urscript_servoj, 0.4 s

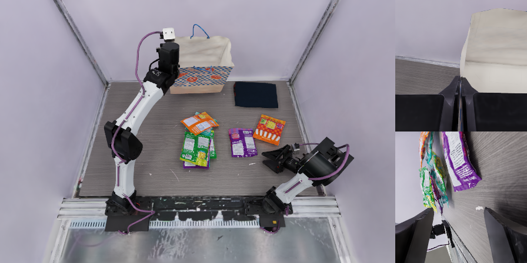R joints -51 101 32 -33 -70 -16, 216 -324 49, 68 65 -34, -21 -27 -94, 65. L joints -28 120 127 -21 -39 -5, 565 128 360, 96 20 -20, 19 -98 -7, 2. Camera -165 -12 972, 50 1 -87, 0 -100 -2
servoj([-0.8958, 1.7578, 0.5537, -0.5823, -1.2138, -0.2773]) # right
rq_move(68) # right
servoj([-0.4892, 2.0996, 2.2144, -0.3718, -0.6761, -0.0869]) # left
rq_move(248) # left

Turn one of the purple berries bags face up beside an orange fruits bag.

servoj([-0.8994, 1.7580, 0.5573, -0.5788, -1.2101, -0.2842]) # right
rq_move(67) # right
servoj([-0.4406, 2.1727, 2.2023, -0.4045, -0.5900, -0.1689]) # left
rq_move(255) # left
